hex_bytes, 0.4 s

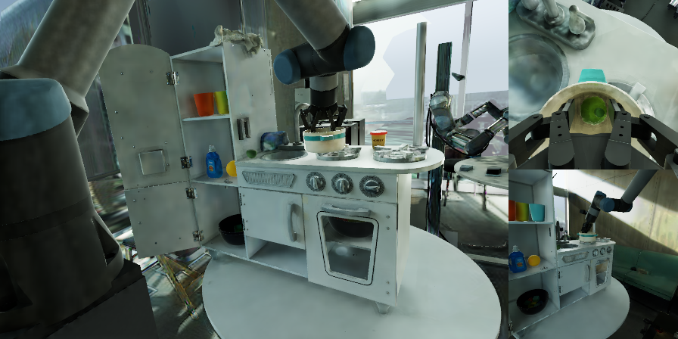R 201 117 869, 4 91 41, 100 0 -8, 42. Camera 639, -2 23 97, 99 10 0

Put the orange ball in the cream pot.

8587C2671800800800802
